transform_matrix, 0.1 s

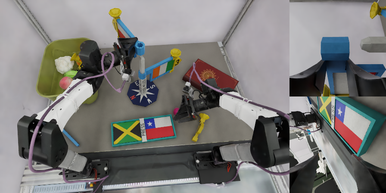R 186 -138 121, -3 87 -49, 9 -49 -87, 70. L 434 38 359, 32 -95 1, 0 -1 -100, 38. Camera -33 32 816, 45 -3 -89, -7 -100 -1
right matrix: 0.996 0.086 -0.030 0.186 0.068 -0.486 0.871 -0.138 0.060 -0.870 -0.489 0.121; gripper: 0.070
left matrix: -0.946 -0.005 0.324 0.434 -0.324 -0.008 -0.946 0.038 0.007 -1.000 0.006 0.359; gripper: 0.038

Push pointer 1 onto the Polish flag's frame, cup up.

right matrix: 0.998 0.030 -0.053 0.179 0.060 -0.455 0.889 -0.136 0.002 -0.890 -0.456 0.126
left matrix: -0.949 0.003 0.314 0.431 -0.314 -0.002 -0.949 0.035 -0.003 -1.000 0.003 0.356; gripper: 0.000
